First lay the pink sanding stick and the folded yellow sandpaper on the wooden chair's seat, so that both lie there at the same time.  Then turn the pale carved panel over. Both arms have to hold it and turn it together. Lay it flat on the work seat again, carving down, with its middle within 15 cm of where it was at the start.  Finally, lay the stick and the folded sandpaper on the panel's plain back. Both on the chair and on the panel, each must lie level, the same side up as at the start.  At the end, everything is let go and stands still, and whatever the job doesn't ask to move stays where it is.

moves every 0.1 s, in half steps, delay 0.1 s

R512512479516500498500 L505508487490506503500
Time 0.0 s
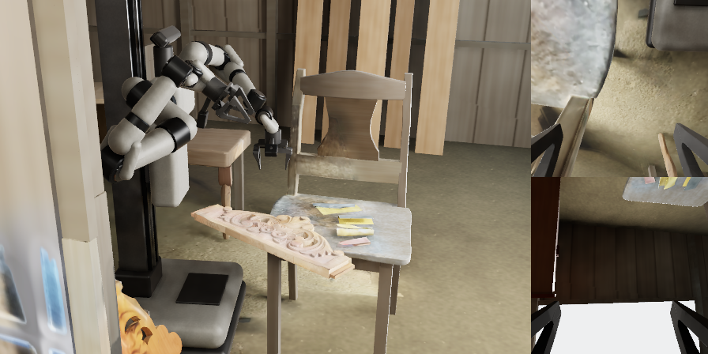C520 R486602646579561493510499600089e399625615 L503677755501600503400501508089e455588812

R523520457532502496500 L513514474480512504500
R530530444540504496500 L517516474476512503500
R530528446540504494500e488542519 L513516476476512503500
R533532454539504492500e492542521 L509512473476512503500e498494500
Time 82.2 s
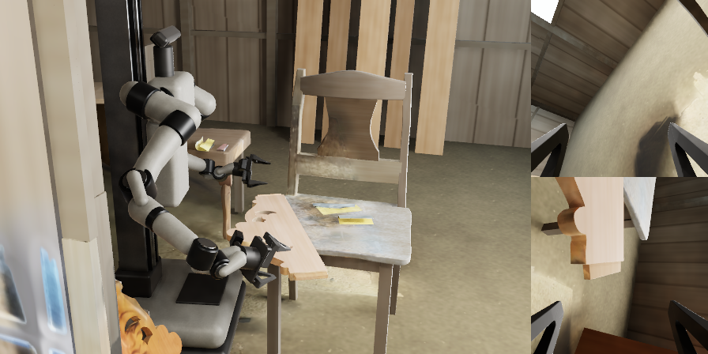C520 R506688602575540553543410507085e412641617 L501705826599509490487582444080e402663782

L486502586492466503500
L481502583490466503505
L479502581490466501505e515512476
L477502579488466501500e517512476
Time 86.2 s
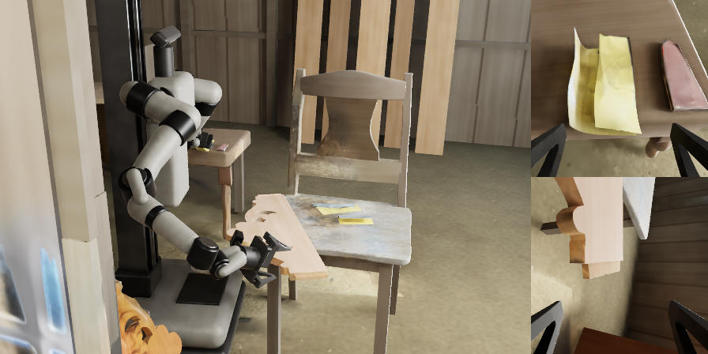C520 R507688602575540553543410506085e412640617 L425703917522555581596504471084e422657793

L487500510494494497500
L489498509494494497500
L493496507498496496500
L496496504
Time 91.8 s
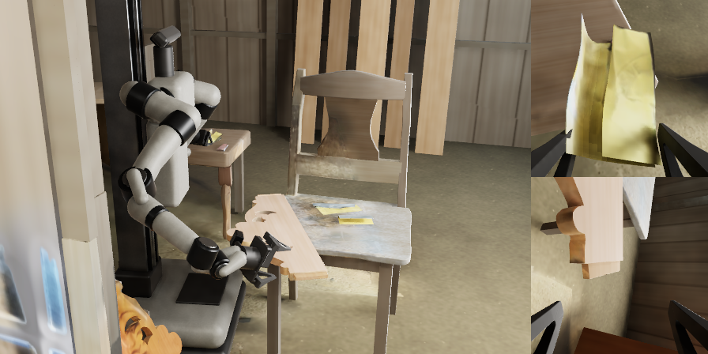C520 R507688602575540553543410506085e412640617 L434697902548552570584496445063e413664779

L548508446502534496500
L548508444499534494500
L548508444500532496500
L548506444500532496500
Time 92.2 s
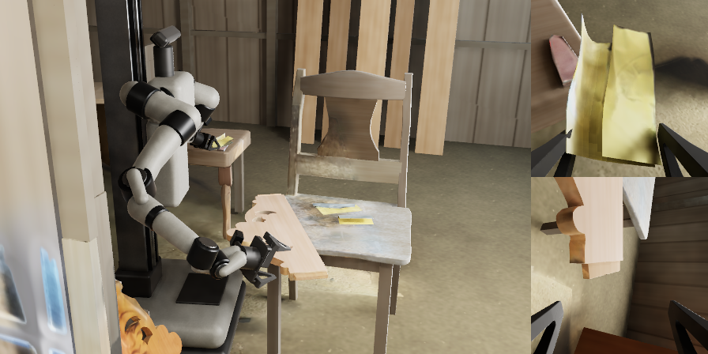C520 R507688602575540553543410506085e412640617 L444698891565550557569494428063e408665774

L550506440499532494500
L547506438500532496500
L540506447498526496500
L539502449498526496500
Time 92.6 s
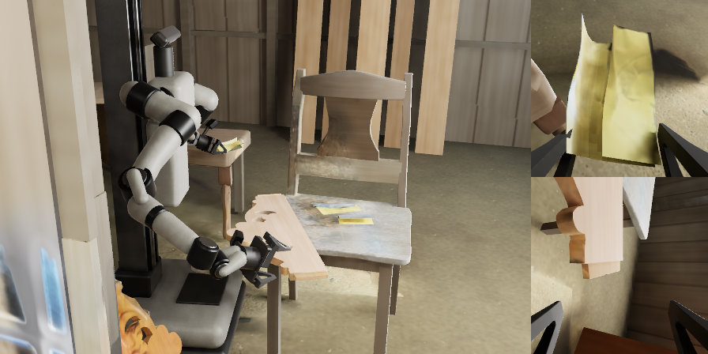C520 R507688602575540553543410506085e412640617 L453699880577549542552490415063e405666770

L542500443500528496500
L547502434500530496500
L545504433497530494500
L536502444500526496500e504506483
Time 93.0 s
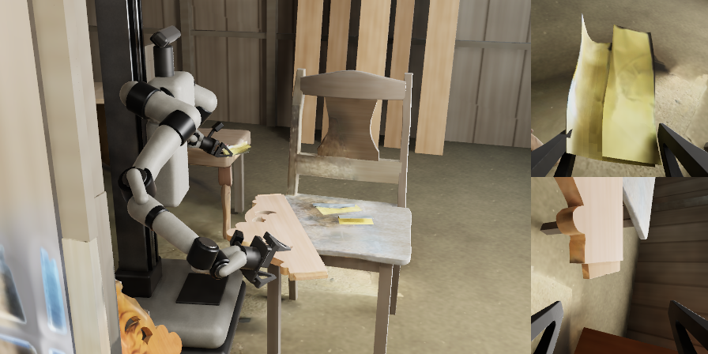C520 R507688602575540553543410506085e412640617 L461700868585547525534488407063e402666767

L534500444500526496500e508506481
L539500437500526496500
L542496441500526496500
L539500437498528496500
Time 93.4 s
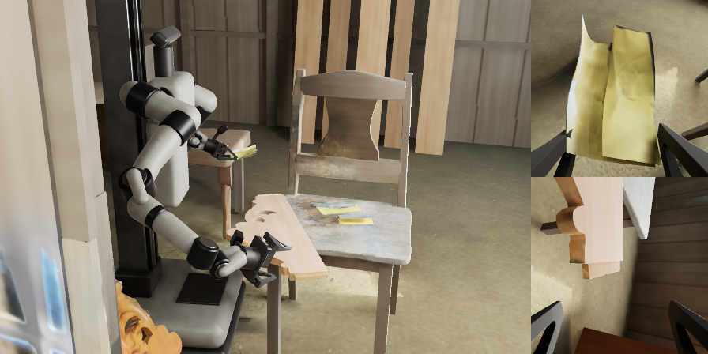C520 R507688602575540553543410506085e412640617 L469699857589544509517486402063e402667764

L531500436498528496500
L533500436500526496500e508506481
L535498434499526494500e514508478
L535498432497526494500
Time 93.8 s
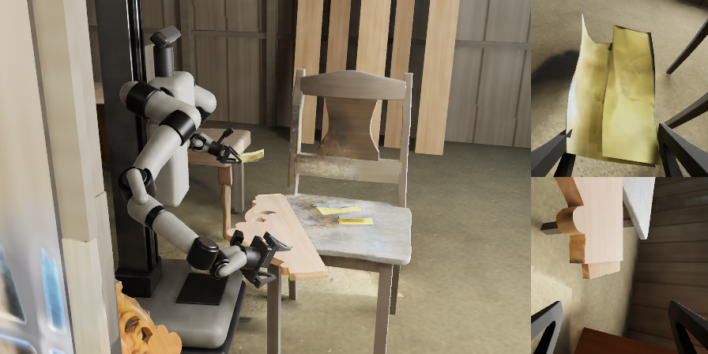C520 R507688602575540553543410506085e412640617 L474700845590542493499484401063e401667762

L537494433499526494500
L533494434500526496500
L526498431498528496500
L525498435498524496500
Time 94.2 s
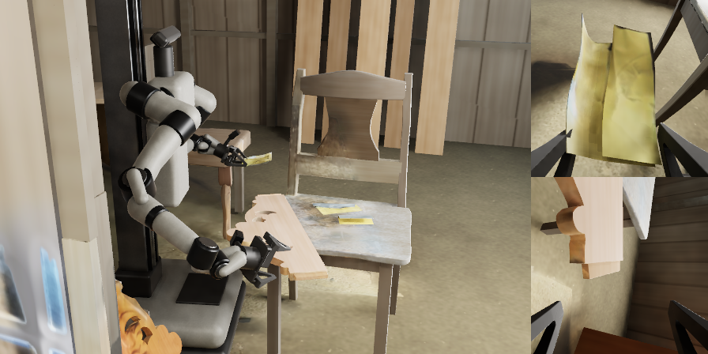C520 R507688602575540553543410506085e412640617 L481699831589539475481482403063e401668760

L525496437500524496500
L524494431500526496500
L524494429500526496500
L522492427500526496500
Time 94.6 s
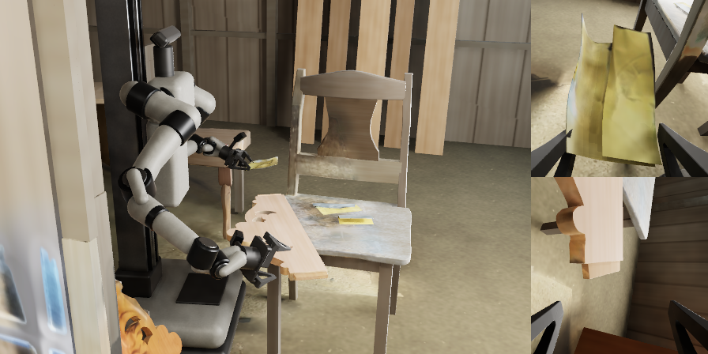C520 R507688602575540553543410506086e412640617 L486698819584536460465482408063e400668759

L520494425498526496500
L520496427498526496500
L518496428500526496500e477494509
L518492426499526494500e473492513
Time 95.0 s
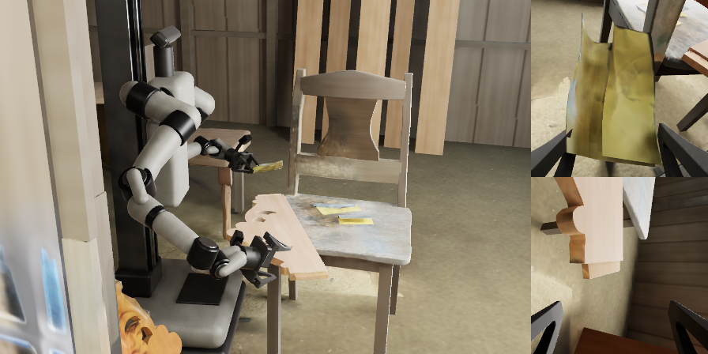C520 R507688602575540553543410506086e412640617 L490697804577533445449481416063e398667758

L516490428500526496500
L516490430500524496500
L516490426499526494500
L512492426500526496500e484494518
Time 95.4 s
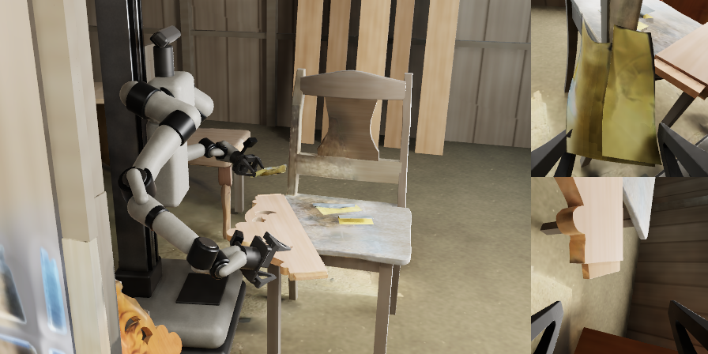C520 R507688602575540553543410506086e412640617 L493695790568529433435482426063e394666760

L512492426500524496500e480492522
L514490426500522496500
L512490428497522494500
L517486418497524492500
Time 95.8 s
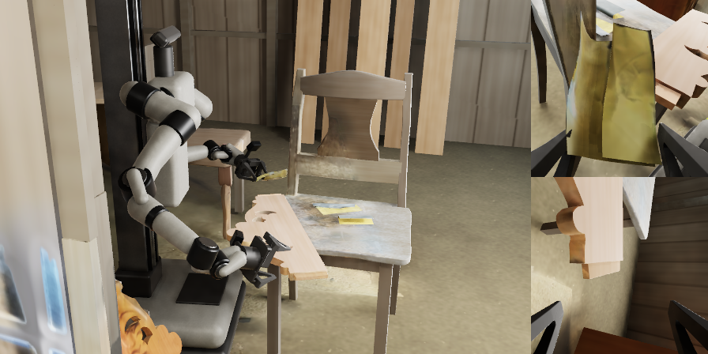C520 R507688602575540553543410506086e412640617 L494697778559529425427480435063e392665762

L524474407495526491500e497496527
L500500500500500500500
L500500500500500500500
L489522527507494507500
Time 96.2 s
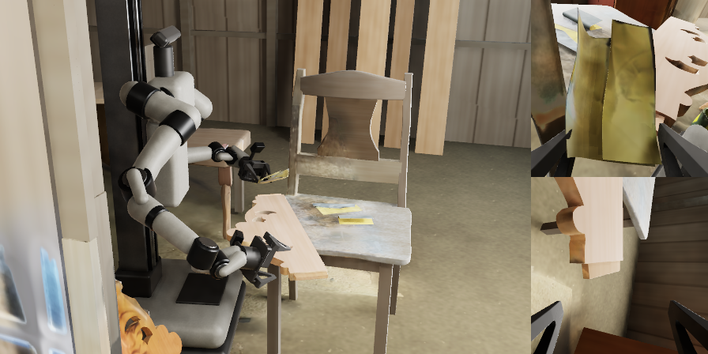C520 R507688602575540553543410506086e412640617 L494697778558530424426480435063e391665764

L504502467496506498500
L506490499
L502496502e505504489
L502496502e505504491
